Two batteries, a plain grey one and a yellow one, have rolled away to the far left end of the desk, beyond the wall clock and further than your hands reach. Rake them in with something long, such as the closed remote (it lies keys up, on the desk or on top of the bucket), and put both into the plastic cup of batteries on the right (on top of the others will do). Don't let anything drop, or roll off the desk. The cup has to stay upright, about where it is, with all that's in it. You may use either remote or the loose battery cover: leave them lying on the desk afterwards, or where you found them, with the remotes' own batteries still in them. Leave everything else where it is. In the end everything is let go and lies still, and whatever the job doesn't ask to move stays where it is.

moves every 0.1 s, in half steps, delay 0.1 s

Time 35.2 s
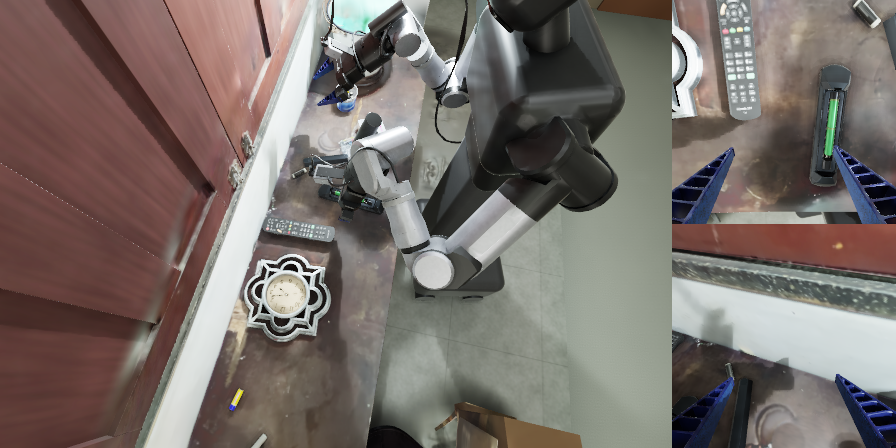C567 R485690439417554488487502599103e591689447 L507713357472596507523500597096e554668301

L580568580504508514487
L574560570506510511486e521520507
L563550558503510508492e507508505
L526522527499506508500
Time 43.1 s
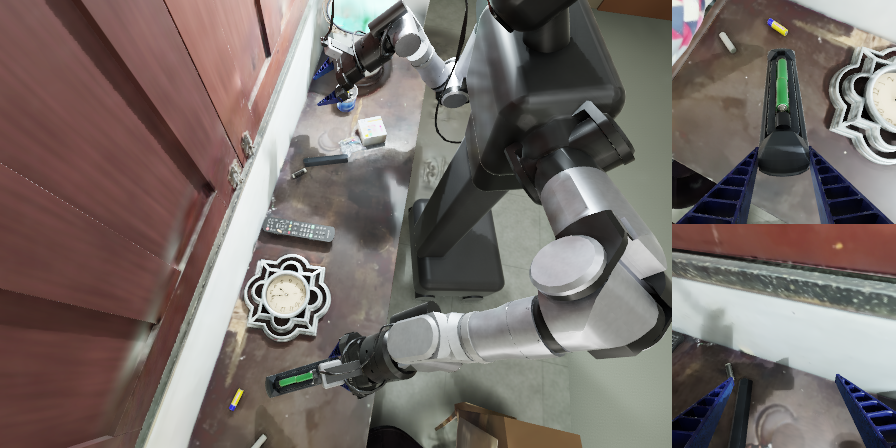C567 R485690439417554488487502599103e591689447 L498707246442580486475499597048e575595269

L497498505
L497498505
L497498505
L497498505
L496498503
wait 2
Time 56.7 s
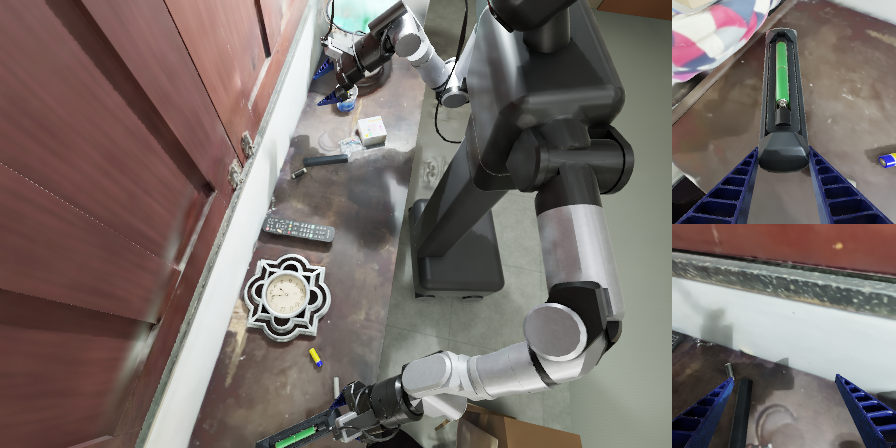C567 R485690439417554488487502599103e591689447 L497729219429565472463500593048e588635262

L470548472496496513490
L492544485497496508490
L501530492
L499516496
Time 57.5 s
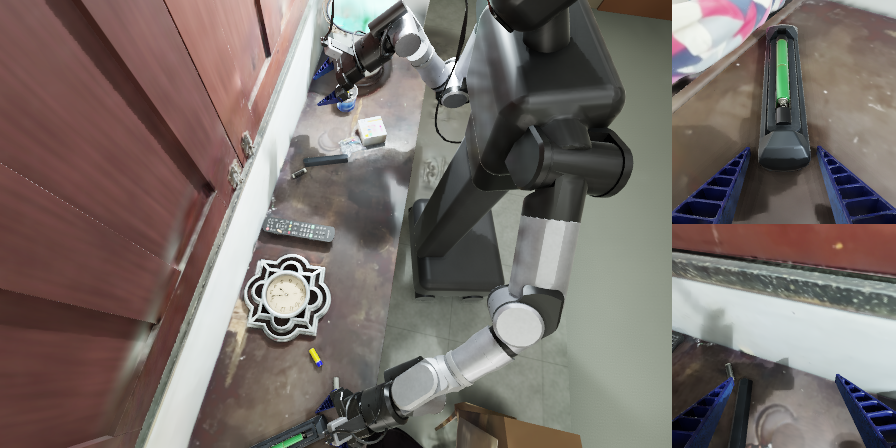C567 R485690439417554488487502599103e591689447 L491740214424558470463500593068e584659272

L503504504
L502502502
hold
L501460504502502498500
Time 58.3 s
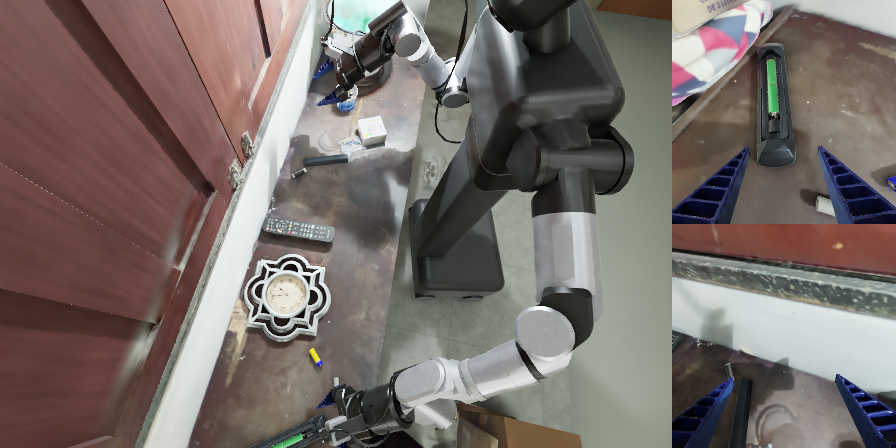C567 R485690439417554488487502599103e591689447 L493728220427565478472501596069e587640263

L568504608510544456500
L537502565505528475500
L509502521501508494500
L501502504
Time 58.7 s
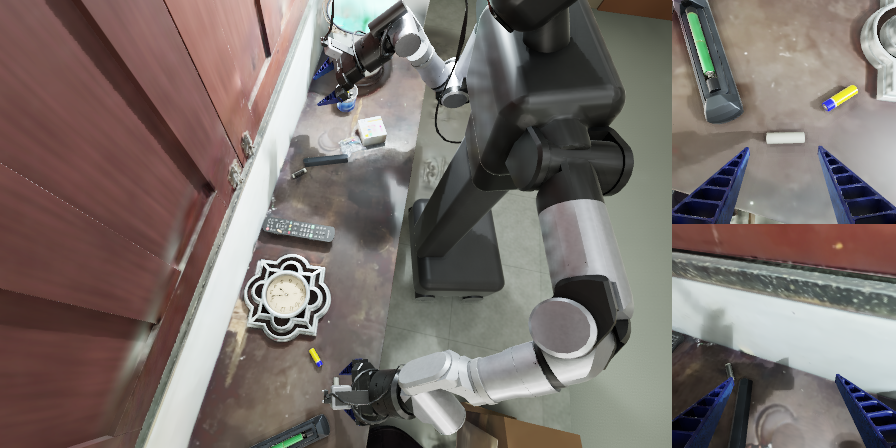C567 R485690439417554488487502599103e591689447 L503728236441581497496500600069e586626261

hold
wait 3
L490536499
L478570499
Re502494540 L482562501
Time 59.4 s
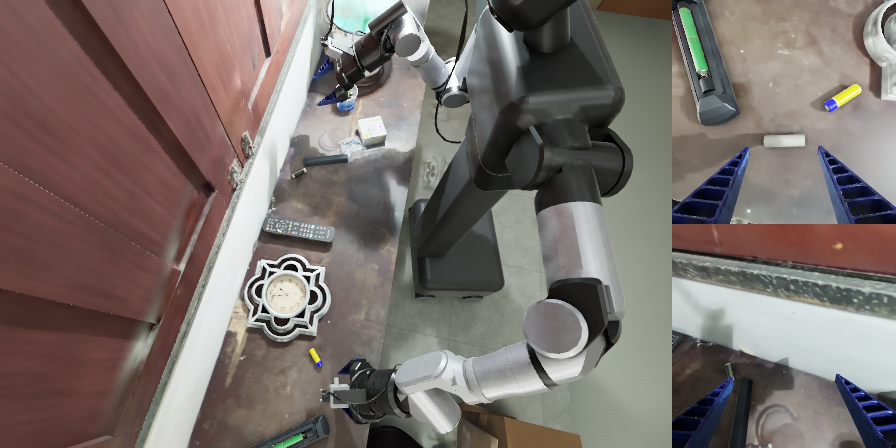C567 R485690439417554488487502599103e591689448 L502734236441581498497500600069e585629261

Re503492554 L487532494
L493512493498498502468
L498504498500498502468
L500500498500498500481
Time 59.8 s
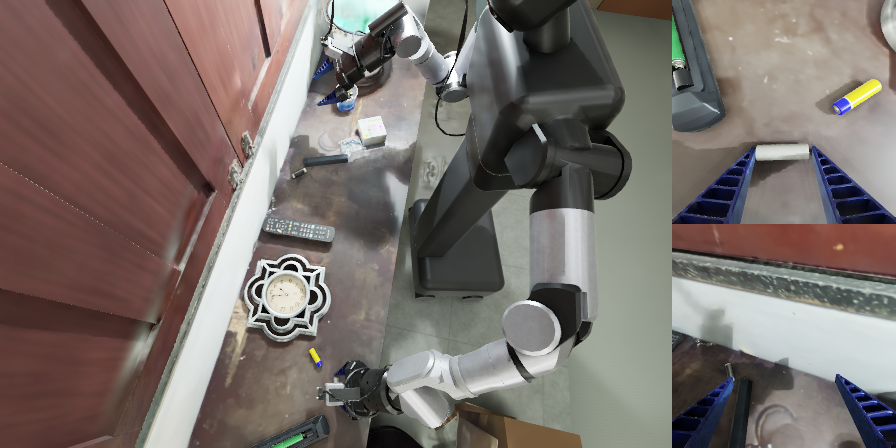C567 R485690439417554488487502599103e592689453 L500740236441581497496500600053e583638263

L500502500500500500489
L500500500500500500489
L502500500500500500489
L505474509
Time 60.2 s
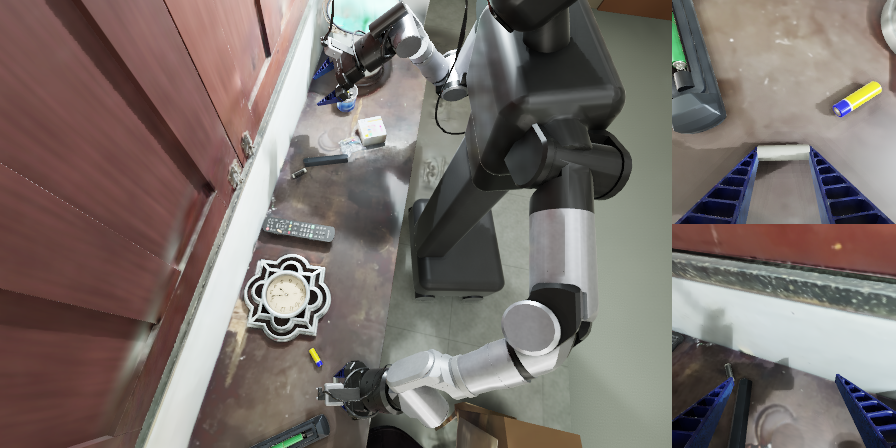C567 R485690439417554488487502599103e592688454 L500740236441581497496500600049e583637263

L511450521
Re501490538 L510432543500502502490
Re501488548 L511430565501504504490
L498446599502508512490
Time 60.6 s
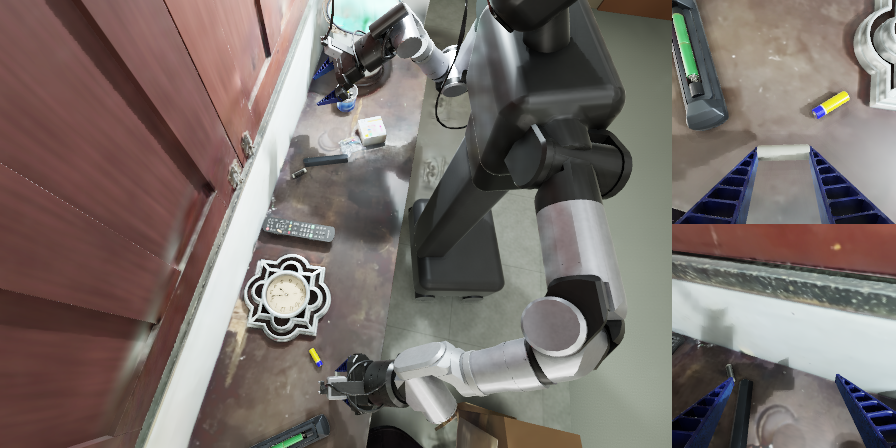C567 R485690439417554488487502599103e592687457 L501729241440580497495500600049e584624261

L483464628502512518490
L478478644503514520490
Re499488538 L472478643503512522490
Re499486538 L472478647503514524490
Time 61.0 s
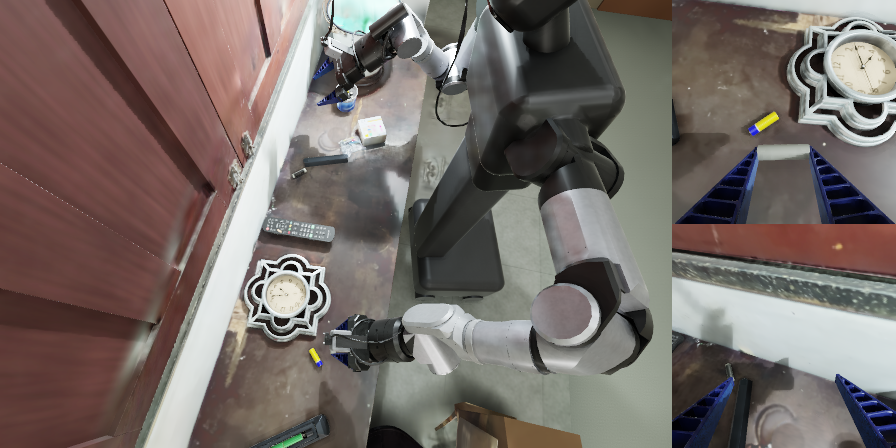C567 R485690439417554488487502599103e592687459 L497721266429570501502500600049e583615262

L472478647503514524490
L474482647503516524490
L476482647504518528490
R503510477500492500492 L480486644502522530490
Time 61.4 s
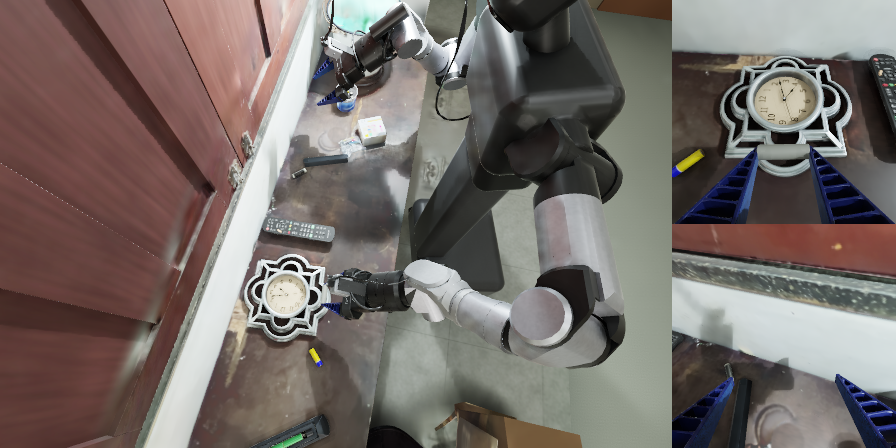C567 R485690439417554488487502599103e592686463 L491717296418556511513501599049e579623263

R506520455500484500492 L485492641502524530490
R513534434502474498483e510496515 L489494639502528532490e497600523
R515540419502468498487e506494517 L490498635501530534490e502606530
R514542415502468498480 L494506628499532536490
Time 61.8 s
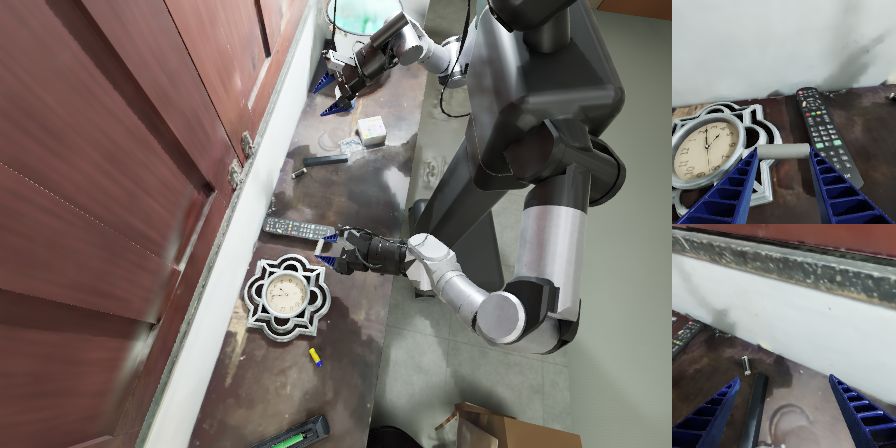C567 R487694427419554476472501596088e593685464 L488714327411534529533505594049e576642267

R514542415502468498486 L494506630497534539490
R516542415504468497480 L496512630497536537490
R514542415504468497486 L496512632497538539490
R514540415502468498480 L494510630495536539490
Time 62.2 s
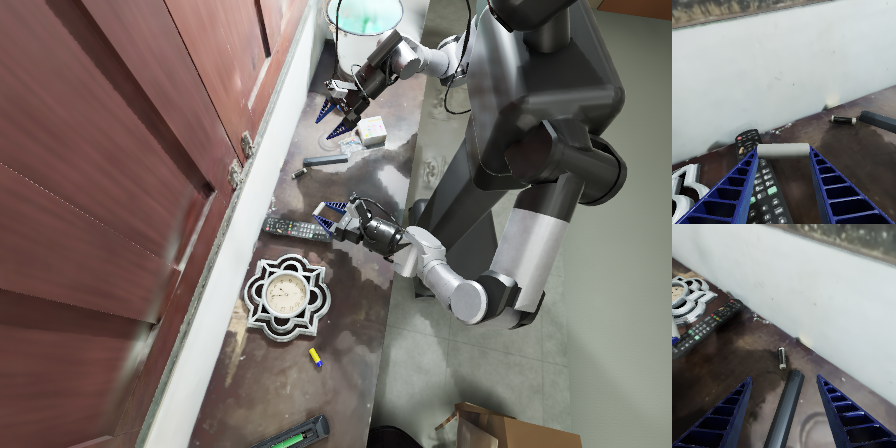C567 R490702409428555458450500587063e592685464 L487714357416508554554519582049e572661278

R513542417502468498486 L494510630495536539490
R511536432502474498485 L493508608497530535490
R509530446502480498491 L493508584496524529490
R504516473502490498500 L496506541496512515490
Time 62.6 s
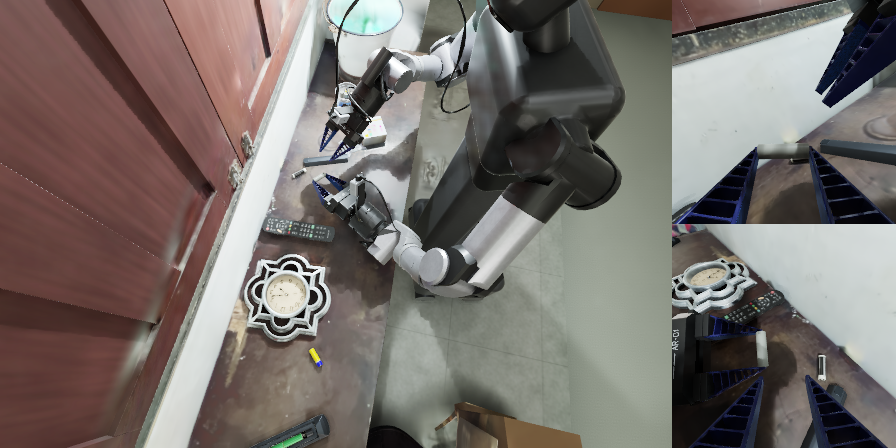C567 R492710393439557444433500574042e588685464 L487716383432489573566536567049e563671295

R501504494 L495502509
L498502498
hold
hold
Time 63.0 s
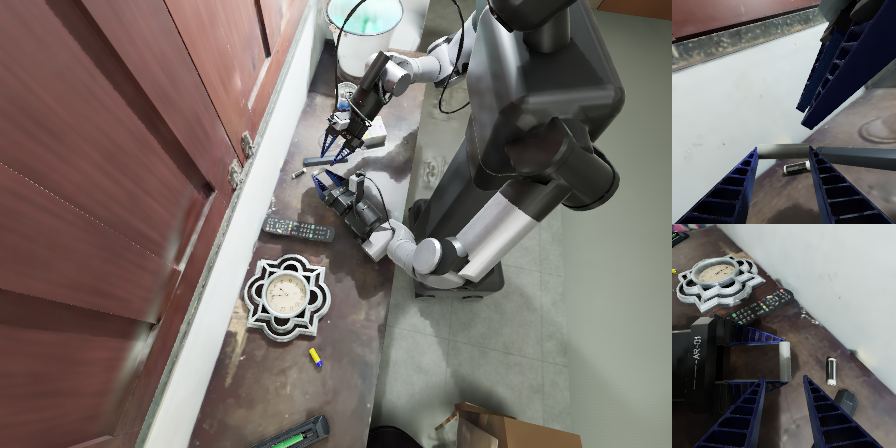C567 R493711390441557443430500572040e586685463 L487716386435487575566539564049e560673300

hold
hold
hold
hold
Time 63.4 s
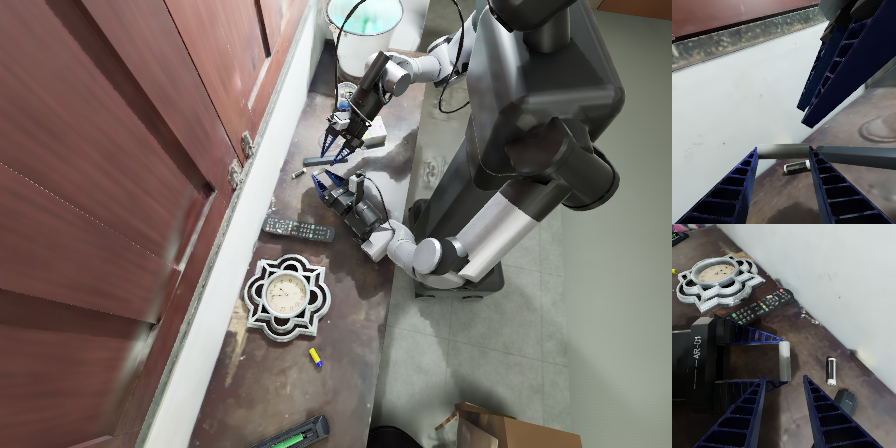C567 R493711390441557443431500572040e586685463 L487716386435487575566539564049e560673300

hold
R484522486
R468542470
R472538472
R481524480
R490510489500500500460
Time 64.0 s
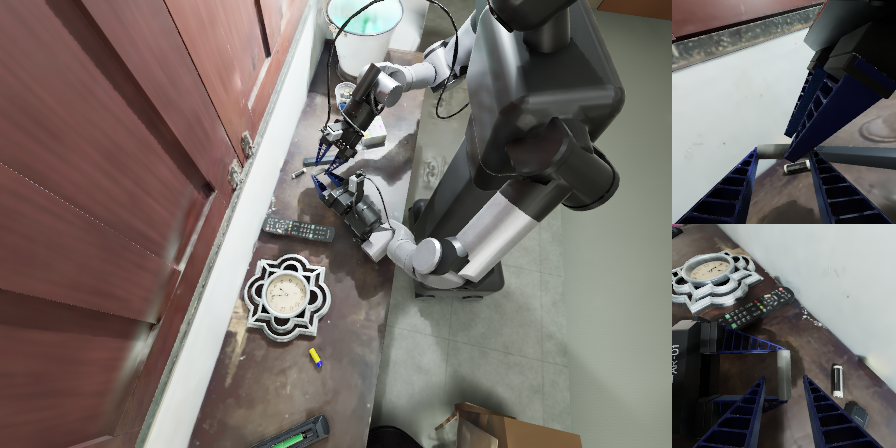C567 R488717386441558443431500572040e583685459 L487716386435487575566539564049e560673300

R497504496500500500460
R498500500498500500475e497496508
R498500500498500500488e497496508
R500500500500500500488
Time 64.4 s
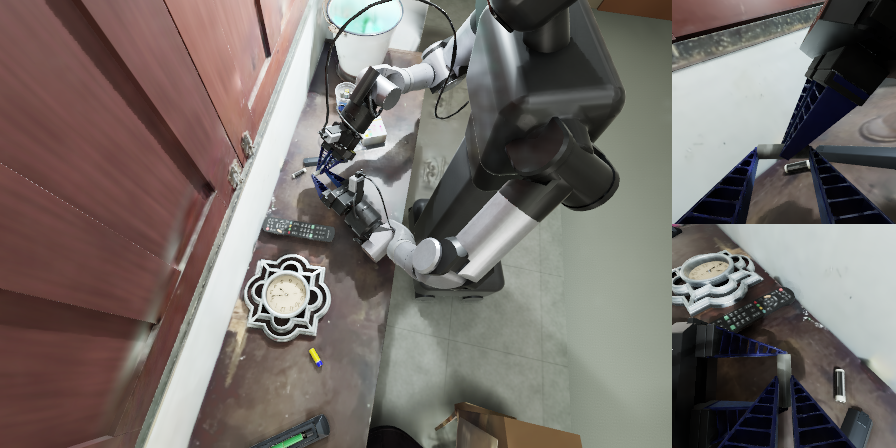C567 R487718385441557443431500572013e582685459 L487716386435487575566539564049e560673300

R500500500500500500487
hold
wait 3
L500500500500500500517
L500500500500500500517
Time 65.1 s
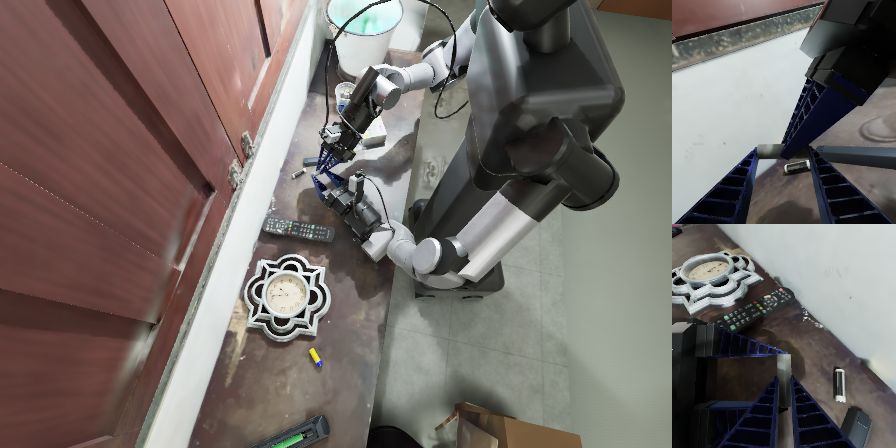C567 R487718385441557443431500572013e582685459 L487716386435487575566539564051e560673300

L500500498500500500512
hold
hold
hold
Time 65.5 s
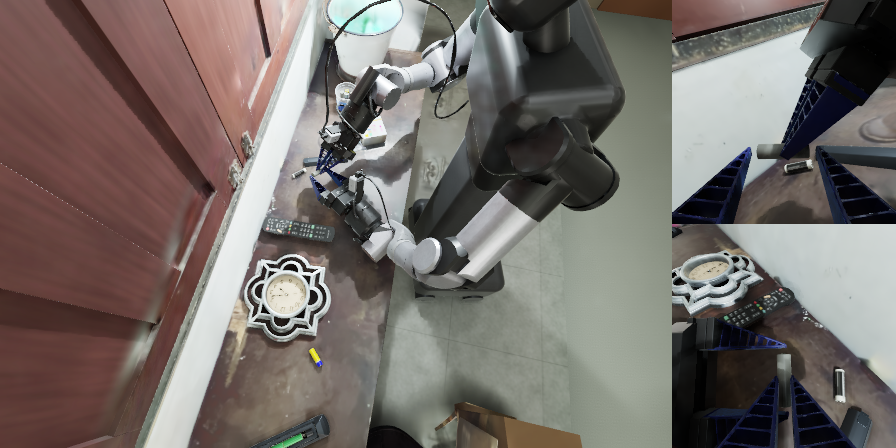C567 R487718385441557443431500572013e582685460 L487716386435487575566539564065e561673299

hold
R514484514 L516502482
R528468528 L533506463
R533466560502514498490 L537510430501490490500
R530470587503530494490 L532506409501480480500
R523482608505544489490 L518500395502470467500
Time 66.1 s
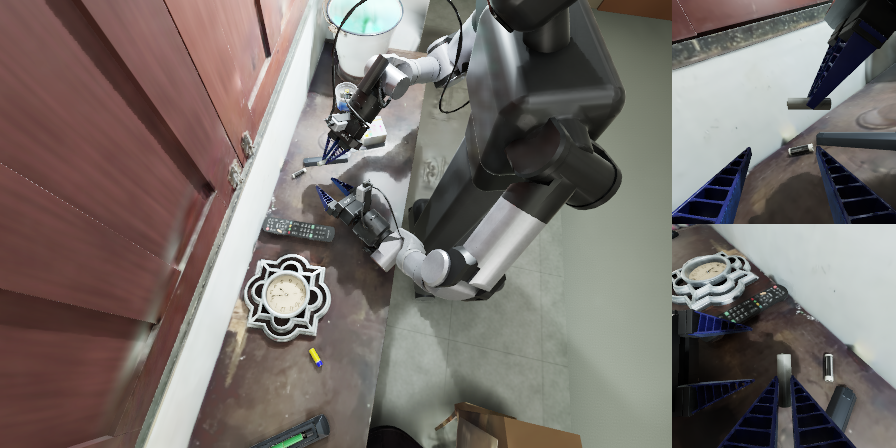C567 R493713394439559448436501577013e587685463 L492717375431490571564536567065e565670291

R517492621506554487490 L505492390504462459500
R517498623506556485490 L503486389504460459500
R515498621506556485490 L505488392504462459500
R517500623504556485490 L503488393504462459500
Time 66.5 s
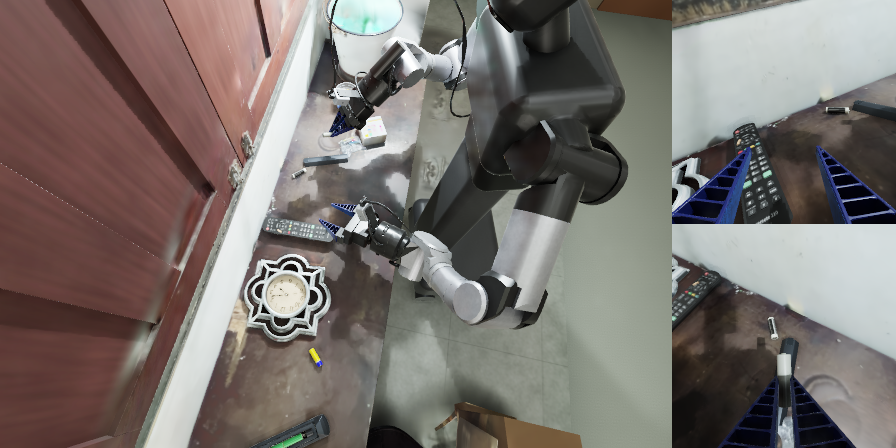C567 R496712419430568477471502596013e596686462 L493717349413513548550519585065e576659275

R521502622504554485490 L501486393504462459500
R526506626502554484490e494496513 L501488391505460461500
R527506623499554482490e487492522 L499488389503460463500
R528506627499552482490 L497492389503462465500
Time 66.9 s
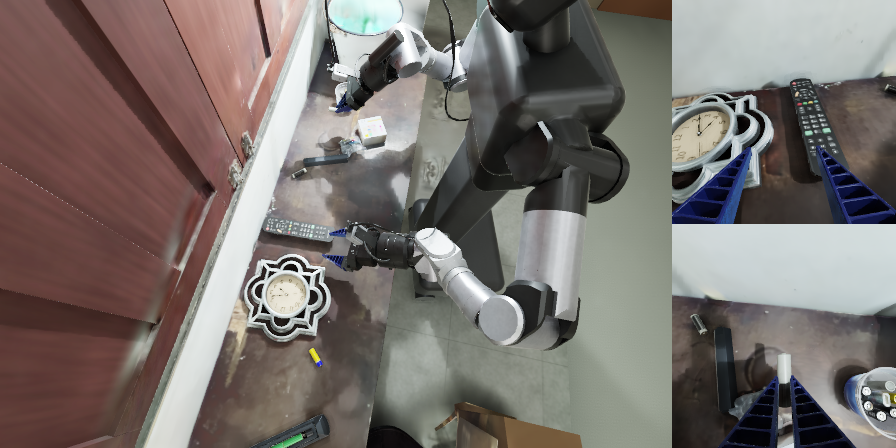C567 R501713445436577506512502599013e596687461 L493717324411541521525504597065e579644266

R530508627498552482490 L492496388504460467500
R527510605496542486490 L490504384504458471500
R522508584497534490490e489488526 L486508383505458475500e499460494
R515504546499518494490e491488525 L485518375505458475500e500476498
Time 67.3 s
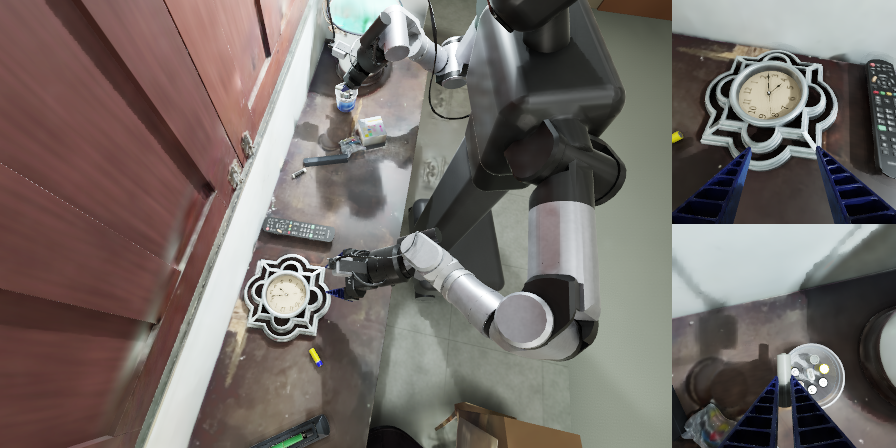C567 R507715468450584523544501590013e593685464 L493719299422562496493498600065e578630263

R504498516 L484522371505456477500
L483526367505454479500
L482526367505454481500
L485524391504462483500
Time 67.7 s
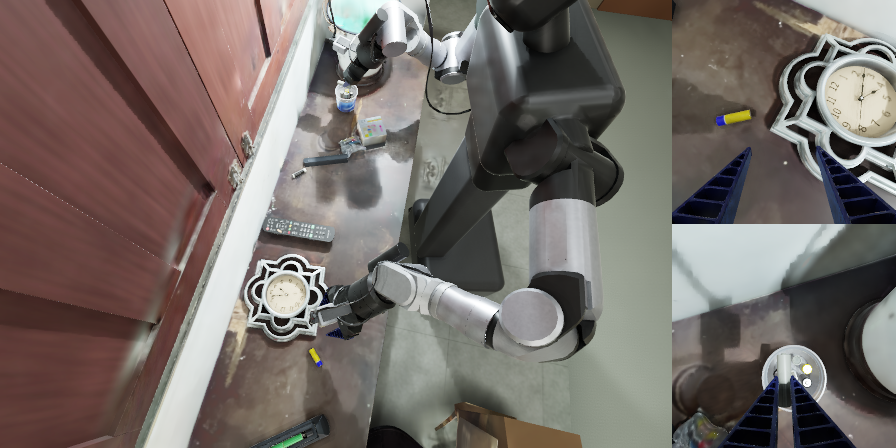C567 R508715472453584526548500588013e592684467 L491725272440576476460498592065e576627264

Re497492519 L486518413502470488500
Re497492519 L490508455501486494500
L494500487
hold
